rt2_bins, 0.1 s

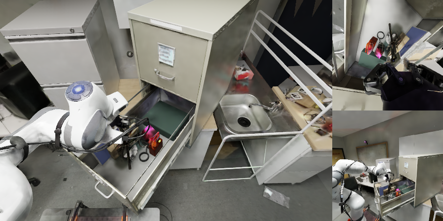R 437 -125 406, 34 -2 -94, 7 100 0, 52. Camera 8 -340 1006, 66 1 -75, 0 -100 0

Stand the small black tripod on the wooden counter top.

0 131 127 119 128 128 128 103
